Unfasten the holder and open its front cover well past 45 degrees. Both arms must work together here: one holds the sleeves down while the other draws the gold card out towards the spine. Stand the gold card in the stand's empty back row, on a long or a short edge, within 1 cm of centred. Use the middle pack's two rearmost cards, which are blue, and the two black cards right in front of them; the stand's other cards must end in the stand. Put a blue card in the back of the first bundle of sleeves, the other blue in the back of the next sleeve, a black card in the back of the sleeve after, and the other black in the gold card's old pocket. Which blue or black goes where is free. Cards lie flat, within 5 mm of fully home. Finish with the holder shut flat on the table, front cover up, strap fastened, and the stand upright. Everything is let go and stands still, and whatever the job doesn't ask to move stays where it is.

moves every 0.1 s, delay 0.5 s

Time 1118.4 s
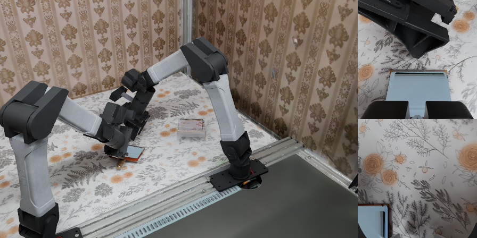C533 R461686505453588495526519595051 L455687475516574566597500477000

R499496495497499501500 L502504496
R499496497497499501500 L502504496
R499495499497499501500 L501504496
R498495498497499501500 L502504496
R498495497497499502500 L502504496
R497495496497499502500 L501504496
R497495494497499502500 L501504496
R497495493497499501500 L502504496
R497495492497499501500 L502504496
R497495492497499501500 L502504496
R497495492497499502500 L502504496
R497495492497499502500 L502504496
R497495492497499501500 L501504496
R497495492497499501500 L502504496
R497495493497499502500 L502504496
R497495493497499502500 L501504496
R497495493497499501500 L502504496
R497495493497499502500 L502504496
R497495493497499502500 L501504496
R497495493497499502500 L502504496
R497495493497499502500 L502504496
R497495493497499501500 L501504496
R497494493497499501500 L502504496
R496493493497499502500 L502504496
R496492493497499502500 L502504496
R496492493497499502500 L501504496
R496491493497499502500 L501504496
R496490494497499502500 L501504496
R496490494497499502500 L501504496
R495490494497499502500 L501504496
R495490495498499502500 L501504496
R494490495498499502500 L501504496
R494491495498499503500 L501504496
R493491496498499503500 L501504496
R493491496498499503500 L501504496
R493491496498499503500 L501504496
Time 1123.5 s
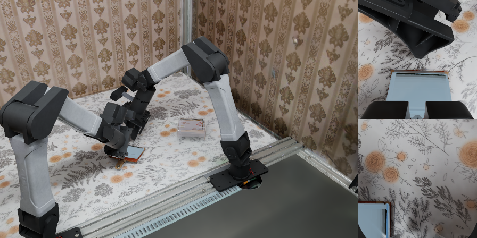C533 R463685504454589495526519595051 L455687475516573566597500477000

R492486496498499503500 L501504496
R492485495499499503500 L501504496
R492485495499499503500 L501504496
R492486496499499503500 L501504496
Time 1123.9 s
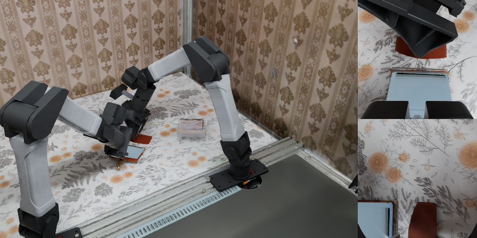C533 R463683504454589494526519595051 L455687475516573566597500477000

R492489498499499503500 L501504496
R492490510503501503500 L501504496
R497492525508504502500 L501504496
R499493531510504501500 L501504496
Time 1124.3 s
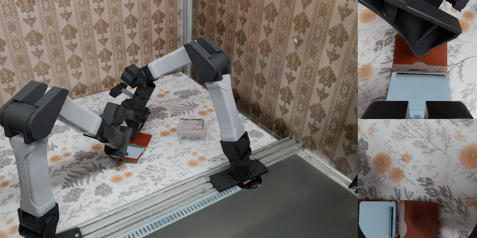C533 R463681503454589494525520595051 L455687475516573566597500477000

R499494533511504501500 L501504496
R500494534511504501500 L501504496
R499494531511504501500 L501504496
R500495528510504501500 L501504496
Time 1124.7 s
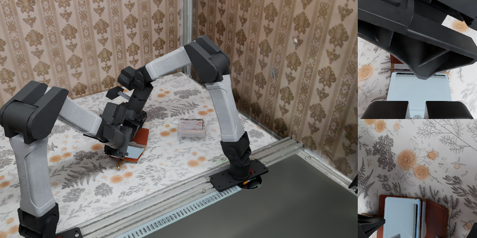C533 R461679493454587482521530593050 L455687475516573566597500477000

R501498520508502500500 L501504496
R501499512506501499500 L501504496
R500499506504500499500 L501504496
R499499503 L501504496
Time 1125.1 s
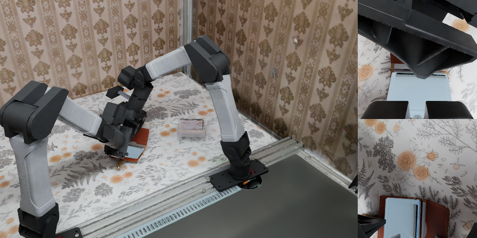C533 R461679494454587482521530593050 L455687475516573566597500477000

L501504496
L501504496
L501504496
L501504496
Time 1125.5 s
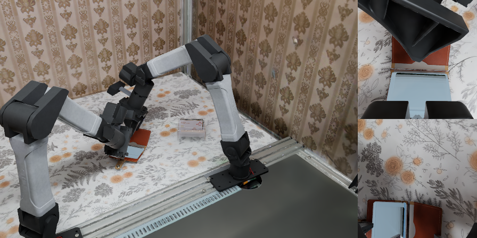C533 R461678500453588490524523594050 L455687475516573566597500477000

L501504496
L501504496
L501504496
L501504496
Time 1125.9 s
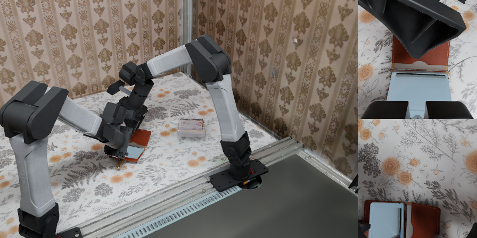C533 R461678501453588492524521595050 L455687475516573566597500477000

L501504496
L501504496
R499497496498500500500 L501504496
R499494494 L501504496
R499491492 L501504496
R500491490497500501500 L501504496
R499489488496501501500 L501504496
R498487486496500502500 L501504496
R497485484495500502500 L501504496
R496485484495500502500 L501504496
R496487484495500502495 L501504496
R496488484495500502495 L501504496
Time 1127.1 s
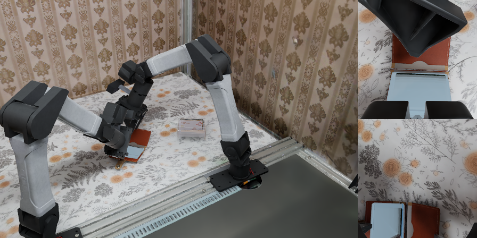C533 R460676501453588492524522595050 L455687475516573566597500477000

R497490484494500502500 L501504496
R497490485494500502500 L501504496
R497490485494500502500 L501504496
R497490485495500502500 L501504496
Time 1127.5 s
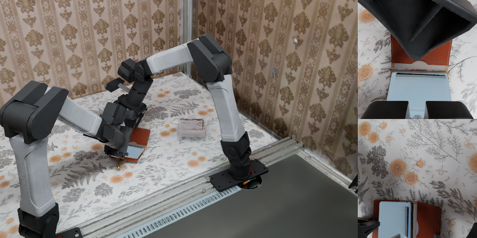C533 R460674499453588490524524594048 L455687475516573566597500477000

R498491487496500502500 L501504496
R499492489497500502500 L501504496
R500493491 L501504496
R501495492 L501504496
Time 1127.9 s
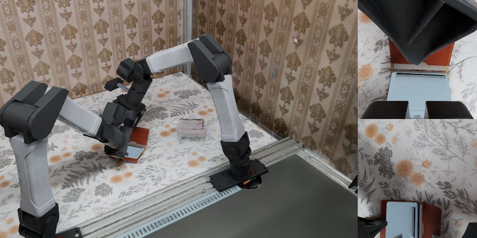C533 R459673496452587487524528593045 L455687475516573566597500477000

R501496492 L501504496
R501496492 L501504496
R501497493 L501504496
R502500495 L501504496
